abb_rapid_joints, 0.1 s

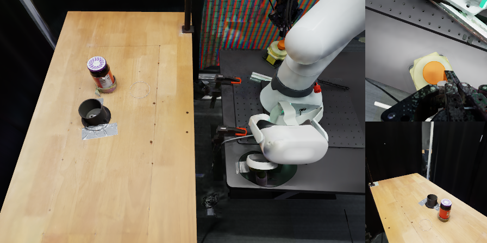R joints -46 -16 -43 -161 -21 122 -2, -11 -247 122, -16 41 -90, 93 38 1, 2. Camera 326 498 761, 3 -46 -89, -100 -8 1
MoveAbsJ [-45.9,-16.3,-43.0,-161.3,-20.5,122.4,-2.4], vmax, fine, tool0;
g_MoveTo 2.2;

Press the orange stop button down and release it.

MoveAbsJ [-46.6,-15.1,-43.6,-161.9,-21.3,124.0,-3.3], vmax, fine, tool0;
g_MoveTo 2.5;
